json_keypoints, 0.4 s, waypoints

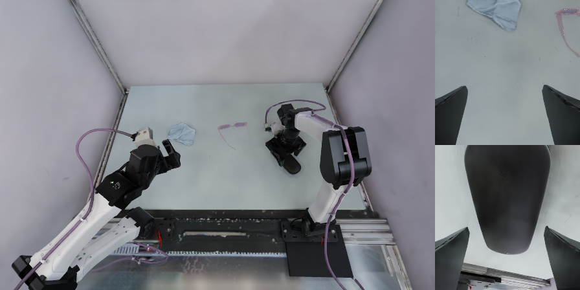R 295 -267 40, -1 -1 -100, 56 -83 0, 85. L 221 218 186, 84 -6 -54, 13 -95 30, 85. Camera -122 12 854, 51 3 -86, 1 -100 -3
{"right": {"points": [296.5, -266.5, 159.7, 265.4, -224.1, 39.8, 324.3, -310.6, 39.6]}, "left": {"points": [120.7, 225.4, 251.7, 227.7, 168.7, 202.0, 214.5, 267.7, 170.9]}}

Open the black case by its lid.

{"right": {"points": [293.3, -268.0, 154.4, 262.7, -225.4, 34.4, 321.3, -312.0, 34.3]}, "left": {"points": [120.7, 225.3, 251.8, 227.7, 168.7, 202.0, 214.6, 267.6, 170.9]}}
